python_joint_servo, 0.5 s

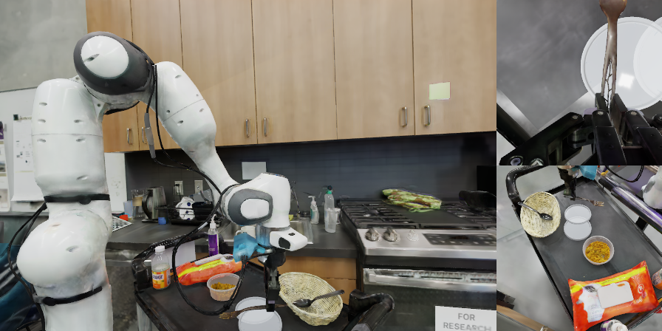R joints -32 -1 0 -150 0 145 20, 348 -219 79, -8 4 -100, 79 62 -3, 11. Camera -175 -549 467, 81 59 -3, 59 -81 -4
arm.servo_j([-0.562, -0.014, 0.002, -2.616, 0.006, 2.532, 0.342])
arm.gripper.move(0.011)

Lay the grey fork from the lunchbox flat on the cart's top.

arm.servo_j([-0.641, 0.145, -0.056, -2.474, 0.058, 2.440, 0.051])
arm.gripper.move(0.000)
